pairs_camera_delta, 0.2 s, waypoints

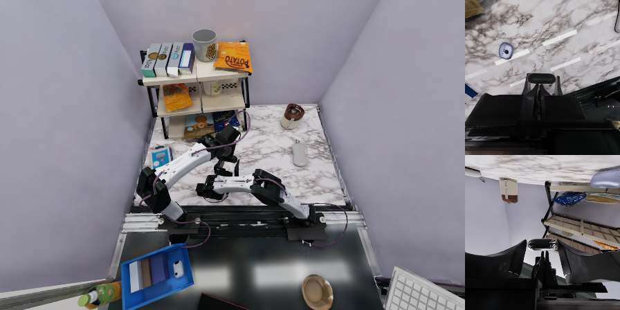R -9 34 928, 33 -62 71, -94 -19 27, 69. L -15 13 896, 24 2 97, 95 21 -24, 0. Camera 964, 0 -49 -87

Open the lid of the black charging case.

R: position x=-2 y=+2 z=-1 rotation rx=+0.1 ry=+0.1 rz=+0.0 grip=-41 | L: position x=+11 y=-20 z=+7 rotation rx=+1.1 ry=+1.7 rz=-0.2
